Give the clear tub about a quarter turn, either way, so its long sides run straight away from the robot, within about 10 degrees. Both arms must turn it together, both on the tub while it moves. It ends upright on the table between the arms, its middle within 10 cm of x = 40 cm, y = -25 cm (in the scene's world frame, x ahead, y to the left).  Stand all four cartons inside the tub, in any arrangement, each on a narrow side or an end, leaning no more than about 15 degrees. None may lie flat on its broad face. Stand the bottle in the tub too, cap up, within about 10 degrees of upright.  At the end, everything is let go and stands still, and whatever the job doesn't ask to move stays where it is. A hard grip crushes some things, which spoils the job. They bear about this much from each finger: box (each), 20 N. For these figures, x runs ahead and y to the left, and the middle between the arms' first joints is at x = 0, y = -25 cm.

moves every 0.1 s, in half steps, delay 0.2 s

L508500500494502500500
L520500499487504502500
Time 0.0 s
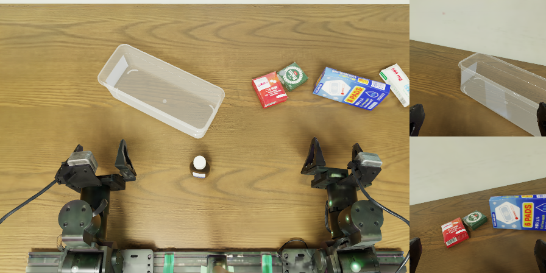C571 R573676308502508600597522496095 L446677309496513599598481506094

L534496498476506503492
L541482497472506504492
L544476496469504504487
L545476498466500505490
L548476498466498505486
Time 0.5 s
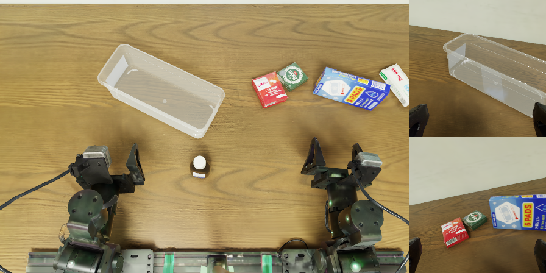C571 R573676308502508600597522496095 L454679308505531595599484499085

L550476499469496504490
L554476500469496504495
L558476499469496504500
L566476498468496503500
L573478496469496502500
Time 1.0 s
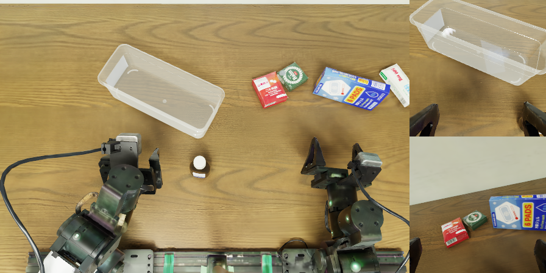C571 R573676308502508600597522496095 L469679305510560580599491494068

L578480498469496502500
L582484496470496503500
L559484500483494498500
L555490499484494497500
L551494495483496498500
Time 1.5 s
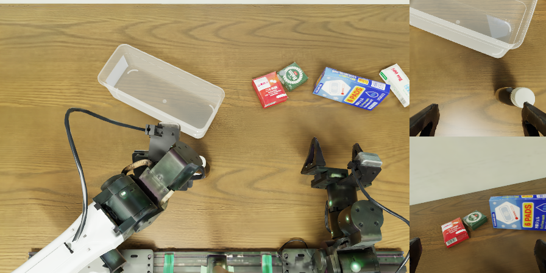C571 R573676308502508600597522496095 L484680303506581559600499492068

L558500496480500498500
L547500496483500498500
L537502498489500498500
L531504498491500498500
L525506499493500499500
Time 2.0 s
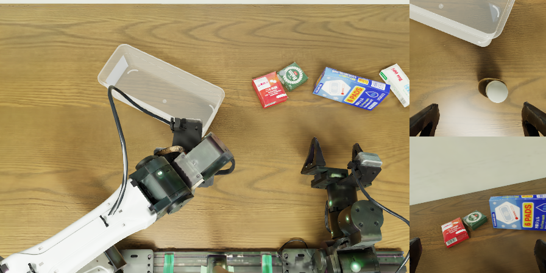C571 R573676308502508600597522496095 L493681302504588548600500492068

L523506502494498497500
L521504500496500499500
L520504502496500499500
L521502503496500499500
L519500503
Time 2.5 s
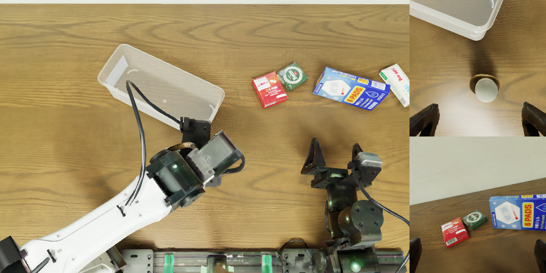C571 R573676308502508600597522496095 L497684301503590543600501491068

L516496503
L511494502
L510492504
L510492504
L510492504
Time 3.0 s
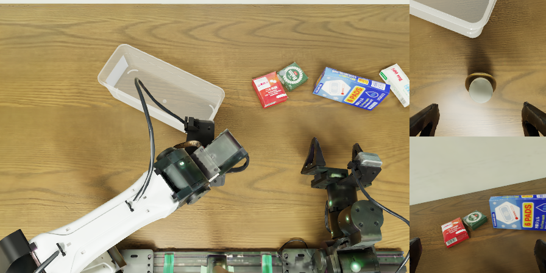C571 R573676308502508600597522496095 L498685301503591541600501491068

L510492504
L506494503
L501496501
hold
hold
hold
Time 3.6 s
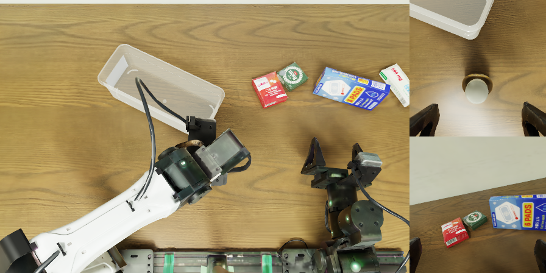C571 R573676308502508600597522496095 L500684302504591541600500492068

hold
L499500501500494500500
L500500500500486500500
L500502500500474500500
L496502502500464500500
L495500506503454500500
L495500506504450498500
L496500507506446497500
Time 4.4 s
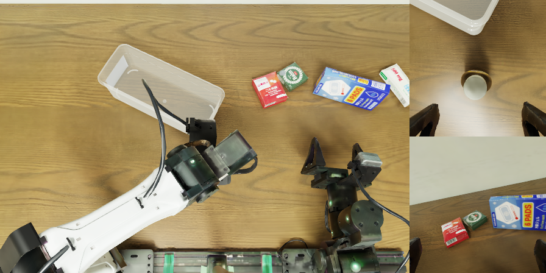C571 R573676308502508600597522496095 L500685300497592539600501506068

L493502507506444497500
L495506509507444498500
L495512509507444498500
L492532512507456498500
L489550515507466498500
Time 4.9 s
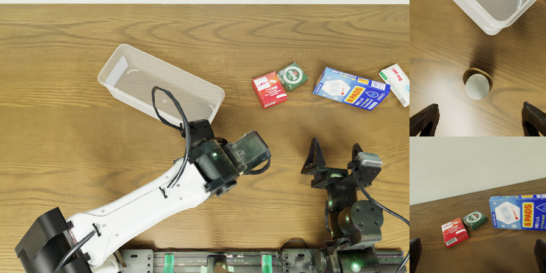C571 R573676308502508600597522496095 L501686301485592536593501537068

L485558513504480501500
L476564508500488506500
L473556506500494508500
L472548507500496508500
L471534506500496508500
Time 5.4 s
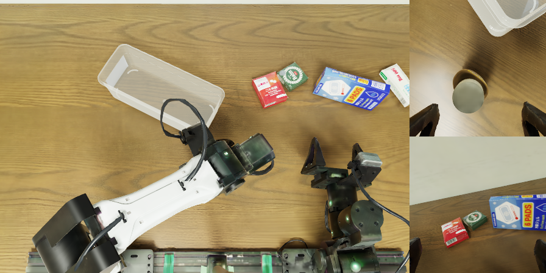C571 R573676308502508600597522496095 L502694303484592536588497548068

L472522504500496508500
L475514504499496507500
L478514504499496507500
L478514504499496507500
L479512502499498507500
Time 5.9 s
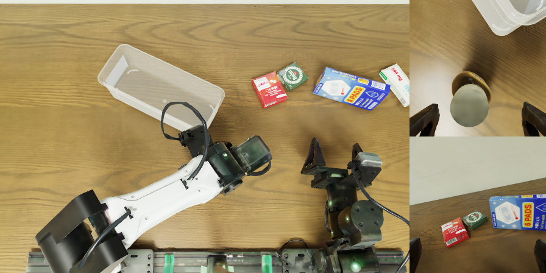C571 R573676308502508600597522496095 L502698303483592536587497549068

L480510501500498506500
L487506502
L493502502501500501460
L499500501501500501460
L500500500500500500477
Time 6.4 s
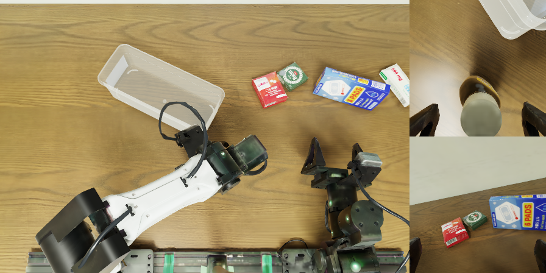C571 R573676308502508600597522496095 L499699303480591535587499550058

L500500500500500500494
L500500500500500500495
hold
L500484500500500500506
L500468500
L490444505501504499500
L489418515505506494500
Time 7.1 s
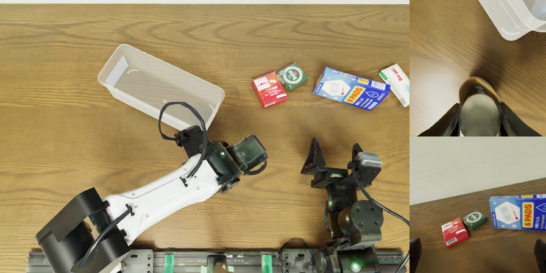C571 R573676308502508600597522496095 L498699303479591535586501550029

L470416524507512490500
L455422532508518488500
L439434529505524491500
L427460518501528499500
L427476515499532499500
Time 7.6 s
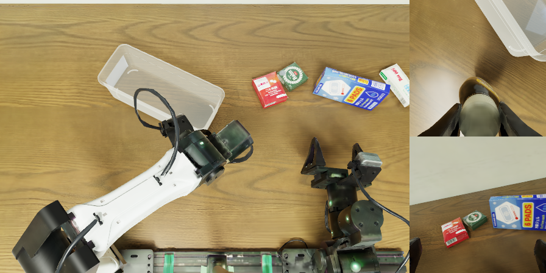C571 R573676308502508600597522496095 L489689306479591536587501549029

L429482516499534499500
L457484509499530499500
L461496508501530499500
L462508509500528497500
L454510507500526497500
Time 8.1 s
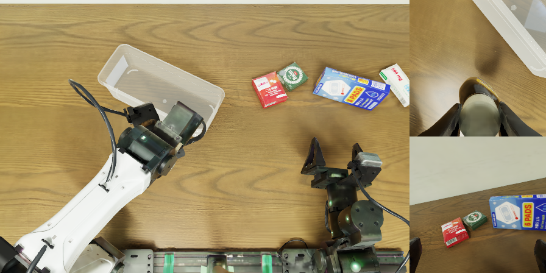C571 R573676308502508600597522496095 L473687311484591538592501538029

L465506506501526499500
L486498504503522497500
L501502501501518496500
L509508502503514494500
L509510502503510494500
